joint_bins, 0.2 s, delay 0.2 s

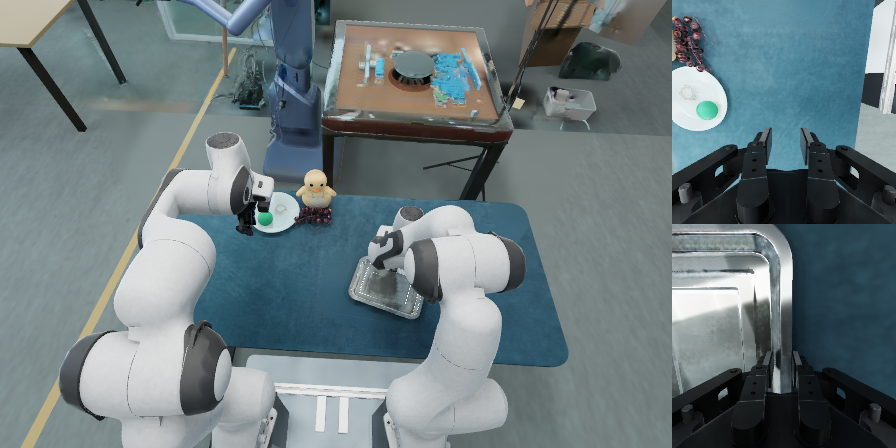R joints 2 23 1 -136 -1 158 -112, 500 -217 26, -1 0 -100, 95 -32 0, 19. L joints -1 -19 1 -133 0 114 46, 446 251 337, -1 0 -100, -100 2 1, 30. Camera -128 0 1212, 56 0 -83, 3 -100 2

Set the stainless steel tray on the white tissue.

118 129 131 141 143 97 125 0 128 128 128 128 128 128 128 89
